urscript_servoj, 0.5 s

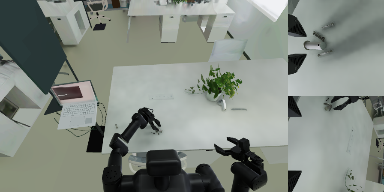R joints 26 -21 -75 -153 0 74 95, 272 -449 272, 75 31 -59, 39 -92 0, 108. L joints -57 9 -50 -61 168 -11 87, 501 -58 56, -29 -56 -78, 89 -46 0, 38. Camera -95 66 1234, 64 0 -77, -4 -100 -3
servoj([0.4459, -0.3739, -1.3087, -2.6776, -0.0026, 1.2920, 1.6554]) # right
rq_move(0) # right
servoj([-0.9871, 0.1655, -0.8766, -1.0581, 2.9363, -0.1845, 1.5201]) # left
rq_move(165) # left

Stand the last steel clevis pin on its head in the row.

servoj([-0.9839, 0.1356, -0.8961, -0.9417, 2.9349, -0.0895, 1.4802]) # left
rq_move(177) # left
